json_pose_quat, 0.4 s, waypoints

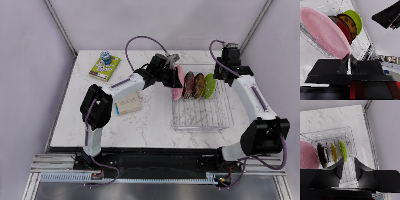R 391 -322 222, 71 -24 -66, -23 -97 11, 34. L 355 -118 179, 28 -81 -51, -56 -57 60, 6. Camera -172 16 928, 51 2 -86, 1 -100 -2
{"right": {"position": [0.391, -0.322, 0.222], "rotation": [0.098, 0.908, -0.084, 0.398], "gripper": 0.034}, "left": {"position": [0.355, -0.118, 0.179], "rotation": [0.420, 0.845, -0.200, 0.264], "gripper": 0.006}}

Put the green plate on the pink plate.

{"right": {"rotation": [0.099, 0.907, -0.085, 0.399]}, "left": {"position": [0.364, -0.120, 0.187], "rotation": [0.418, 0.844, -0.187, 0.280], "gripper": 0.000}}
